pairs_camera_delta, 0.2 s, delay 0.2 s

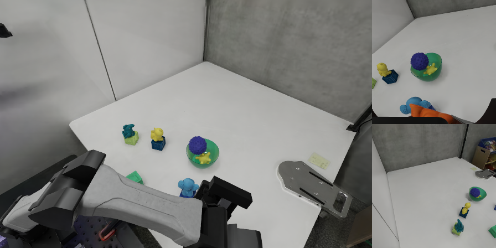R 63 220 547, 17 -33 93, 90 43 -1, 53. Camera 741, 1 -73 -69

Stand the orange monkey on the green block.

position x=-17 y=-59 z=+5 rotation rx=-11.7 ry=-5.0 rz=-4.2 grip=-5
